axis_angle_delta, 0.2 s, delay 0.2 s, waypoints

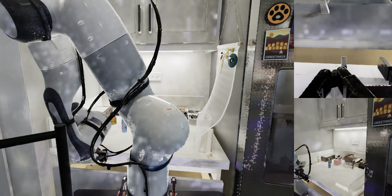R 315 237 -56, 41 -12 -91, 16 99 -7, 56. Camera -408 3 414, 98 0 -21, 0 -100 0

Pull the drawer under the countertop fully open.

position: -0.2 -0.8 -2.8; rotation: -0.86 0.05 0.50 2.8; gripper: 5.6
